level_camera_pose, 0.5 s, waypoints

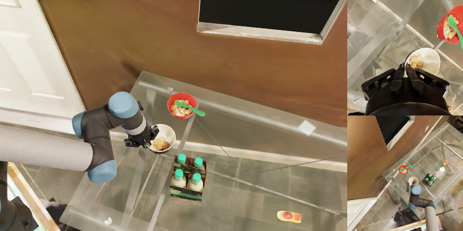R -102 1005 522, 16 98 7, 91 -17 38, 5. Camera 1083, 0 84 54, 100 0 0
R475751381516598507591483538005

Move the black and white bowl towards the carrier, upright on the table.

R475754381516598507591482538000
